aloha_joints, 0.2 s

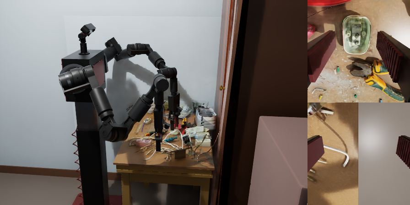R joints -70 61 126 -112 44 142 16, 443 -436 113, 1 0 -100, -1 -100 0, 86. L joints -34 112 -119 37 5 69 -35, 509 -49 52, 4 -4 -100, -38 -92 2, 54. Camera 551 -1776 847, -10 93 -34, 99 10 0
[-0.597, 1.952, -2.086, 0.646, 0.084, 1.196, -0.604, 0.63, -1.220, 1.061, 2.200, -1.952, 0.773, 2.483, 0.276, 1.00]

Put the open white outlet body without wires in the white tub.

[-0.563, 1.925, -2.183, 0.631, 0.209, 1.202, -0.629, 0.66, -1.220, 1.061, 2.200, -1.952, 0.773, 2.483, 0.276, 1.00]
